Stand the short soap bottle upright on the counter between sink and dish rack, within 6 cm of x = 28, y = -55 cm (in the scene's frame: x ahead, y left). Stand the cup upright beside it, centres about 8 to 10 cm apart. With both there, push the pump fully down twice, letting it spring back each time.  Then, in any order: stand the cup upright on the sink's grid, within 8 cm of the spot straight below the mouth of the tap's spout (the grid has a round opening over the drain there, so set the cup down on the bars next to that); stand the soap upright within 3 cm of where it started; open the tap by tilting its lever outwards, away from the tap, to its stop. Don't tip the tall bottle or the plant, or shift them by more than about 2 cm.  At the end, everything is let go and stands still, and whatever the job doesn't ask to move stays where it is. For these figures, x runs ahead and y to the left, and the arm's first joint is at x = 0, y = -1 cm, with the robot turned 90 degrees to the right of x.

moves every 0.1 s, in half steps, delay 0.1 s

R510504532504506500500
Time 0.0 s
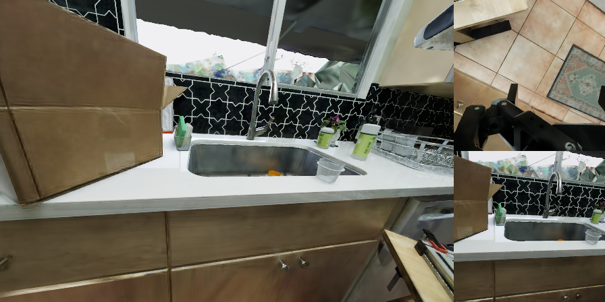C519 R562516271500596472423483439088e677432258

R520508564506510498500
R532514610510516498500
R542518640514522498500
R548520654516524498500
R552520656516522498500
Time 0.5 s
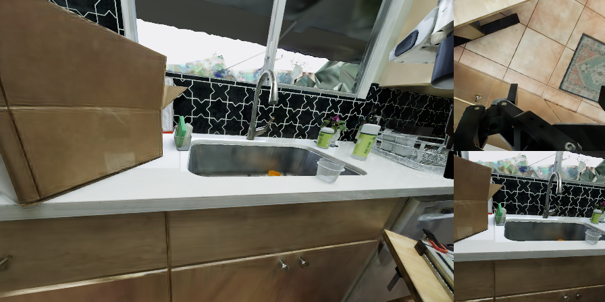C519 R566518286500597476417487445088e676432257

R554518654518522500500
R552518654518522500500
R552520654518522498500
R550520654516520496500
R548524654516520496500
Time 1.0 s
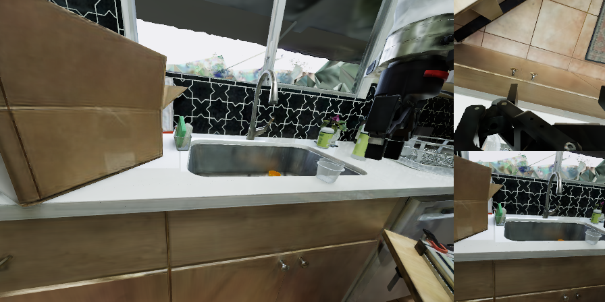C519 R576522315498599487409493459088e673431256

R544528656516520496500
R542532650514520496500
R538536644512520494500
R530532620510516496500
R520526600508512496500
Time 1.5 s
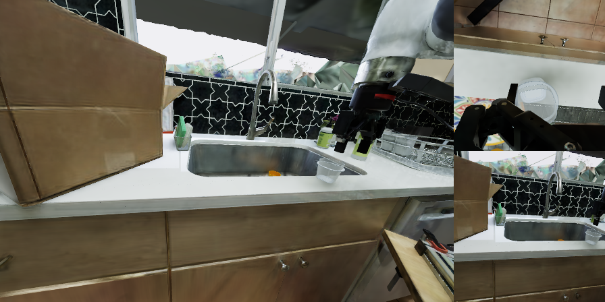C519 R585528342498600497404497473088e667429260

R508514564506506496500
R502504538
R498496522
R498494516
R500492514
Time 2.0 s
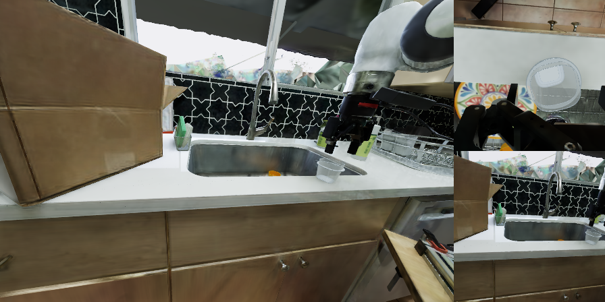C519 R587531350499600499403499477088e662428264

R500494514
R500496510
R500498508
R500500504
hold
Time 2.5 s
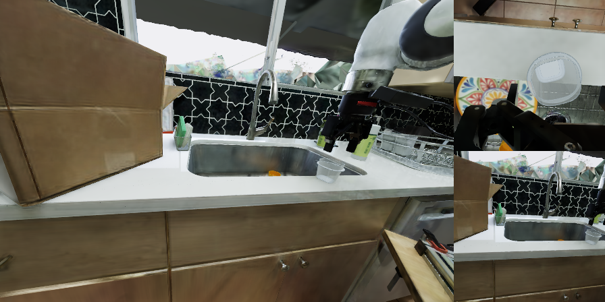C519 R587531352500600500403500476088e662428265

hold
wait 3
R498512500
R496524504
R492540506
R490552506
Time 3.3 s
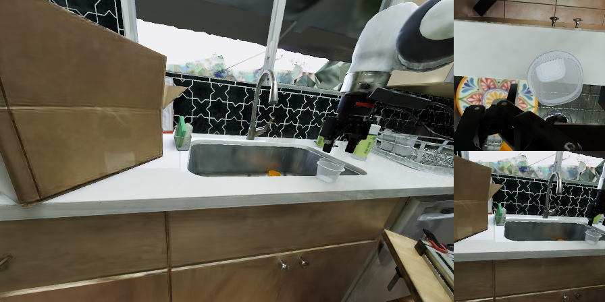C519 R587532353500600500403500477088e661428266

R494564504
R496570500
R498562496
R500550494
R500530494
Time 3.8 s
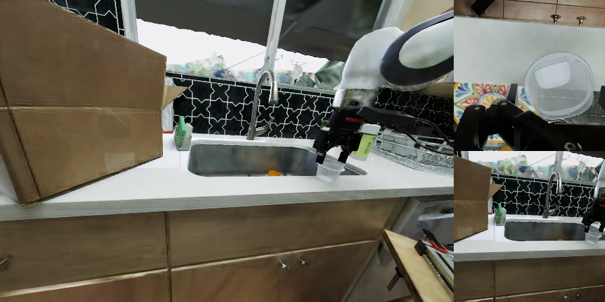C519 R586542354501600499403500477088e656427271

R500516494
R500506492
R500504492
R500504492
R502502492
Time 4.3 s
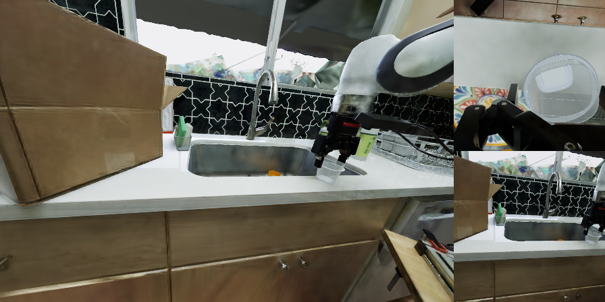C519 R585545354501600499403500477088e655427272

R502500492
R502498494
R502496496
R500496498
R500496498
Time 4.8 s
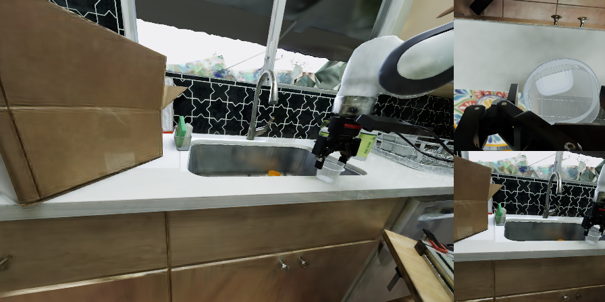C519 R586545354500600500403500477088e655427272

hold
hold
hold
hold
hold
R500500500500500500460
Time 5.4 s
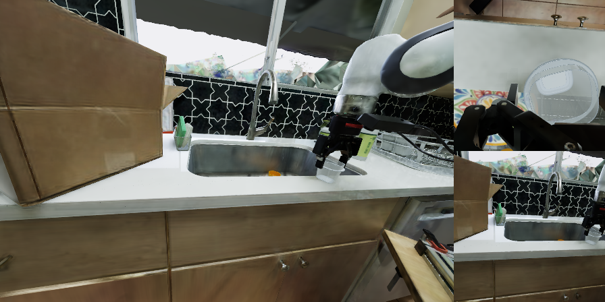C519 R586545353500600500403500477088e656427271

R500500500500500500460
R500500500500500500460
R500500500500500500460
R500500500500500500460
R500500500500500500460
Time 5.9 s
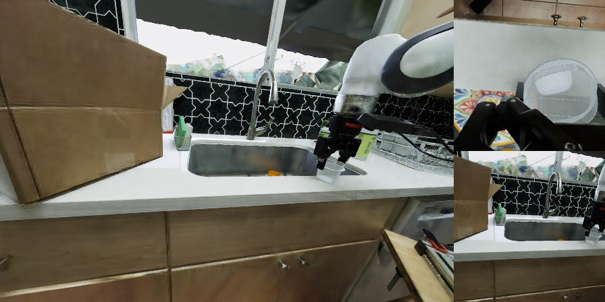C519 R586545353500600500403500477075e656427271

R504470504
R510440506500502500490
R548426534498510500490
R586422562498518500490
R624444588498524498490
R642466600498526498490
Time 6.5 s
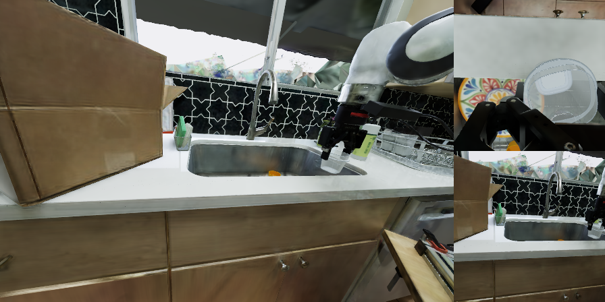C519 R592536358499600501401499483075e659427268

R648486602496526498490
R646494602496526496490
R642496604496524496490
R640498608494524496490
R638500612494524496490
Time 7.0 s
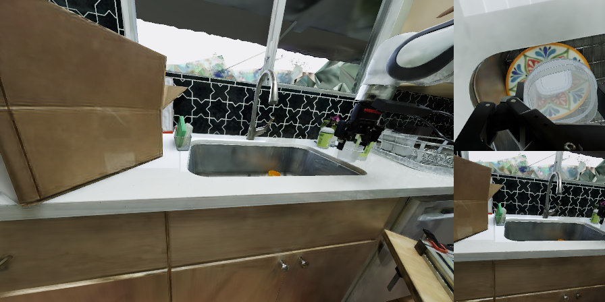C519 R619533376498600502400498503075e661427269

R640502614494524496490
R642502616494524496490
R640502616494524496490
R620516602494520496490
R598532588494516498490
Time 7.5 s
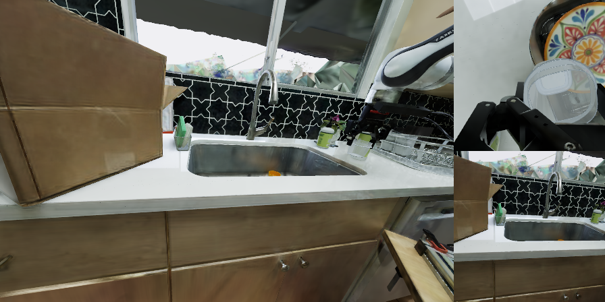C519 R645533395499600503402499522075e659427280

R562546562494508500490
R538554548494504500490
R520548536
R512542528
R510530524
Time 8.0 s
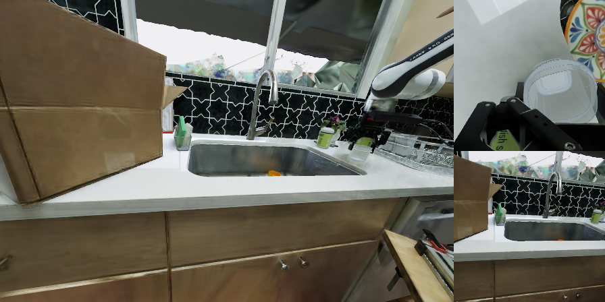C519 R655541402501600500404501529075e655429291

R508522520
R508514518
R508510516
R508508516
R508506516
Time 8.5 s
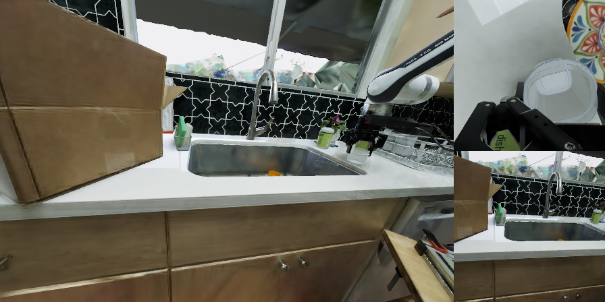C519 R655544403501600499404501529075e654429294

R508506514
R508504514
R508504514
R510504514
R508502512
R504502508
